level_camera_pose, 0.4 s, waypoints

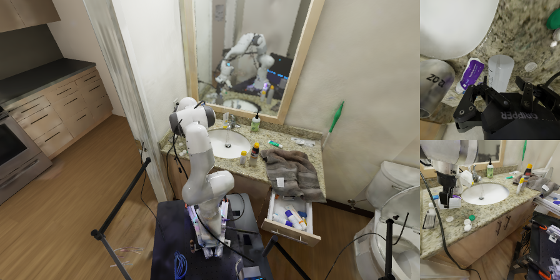R -180 991 1149, -23 95 21, -72 -2 -70, 80. Camera 1028, 0 67 74, 100 0 0
R455748537477595521428498430080

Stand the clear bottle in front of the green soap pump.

R455750540477594524427499431080
